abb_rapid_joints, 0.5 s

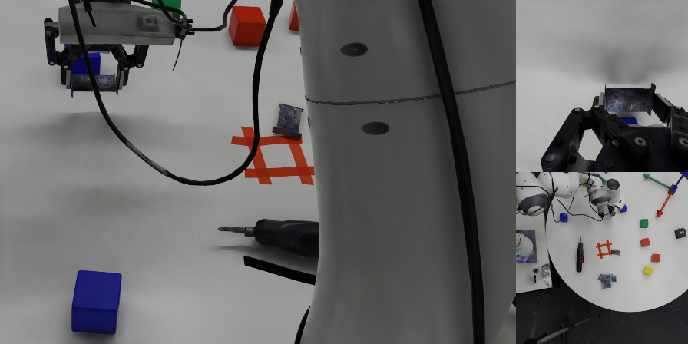R joints 19 38 -6 -101 8 141 5, 649 162 55, 2 3 -100, -6 100 3, 64. Camera -121 205 701, 65 -27 -71, -19 -96 20
MoveAbsJ [18.9,38.2,-5.7,-100.8,7.7,140.6,4.6], vmax, fine, tool0;
g_MoveTo 63.6;

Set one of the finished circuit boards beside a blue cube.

MoveAbsJ [21.1,46.4,-6.9,-93.2,7.4,139.8,10.6], vmax, fine, tool0;
g_MoveTo 24.0;
